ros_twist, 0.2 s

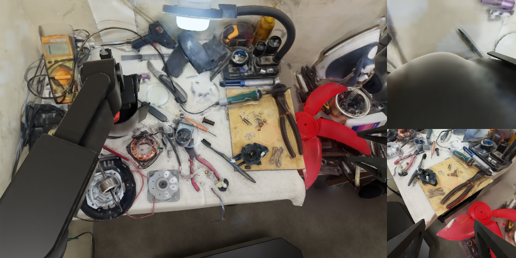R 489 -260 159, 53 56 -64, 73 -69 0, 65. L 734 254 70, 10 0 -100, -3 -100 0, 26. Base. Camera 396 176 716, 34 -14 -93, -22 -97 7

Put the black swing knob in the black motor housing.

right_twist: {linear: {x: 0.000, y: 0.000, z: 0.000}, angular: {x: 0.00, y: 0.00, z: 0.00}}
right_gripper: {position: 0.066}
left_twist: {linear: {x: -0.015, y: 0.008, z: 0.123}, angular: {x: 0.00, y: 0.10, z: 0.00}}
left_gripper: {position: 0.027}
cmd_vel: {linear: {x: 0.000, y: 0.000}, angular: {z: 0.00}}
